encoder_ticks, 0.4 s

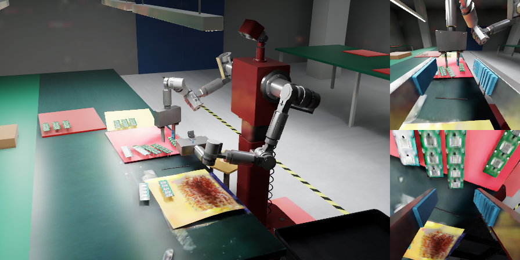R joints 161 -101 42 60 47 -115 -57, 429 -167 116, 0 1 -100, -93 -36 0, 58. L joints -109 -89 101 -84 -93 78 78, 411 60 207, 0 -100 1, -100 0 -1, 57. Camera 952 1678 860, -32 -88 -34, -94 34 0
3880,896,2521,2726,2585,744,1396,58,809,1036,3201,1089,993,2940,2930,57

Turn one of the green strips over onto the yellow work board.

3868,897,2514,2725,2578,753,1395,57,809,1036,3201,1089,993,2940,2930,58
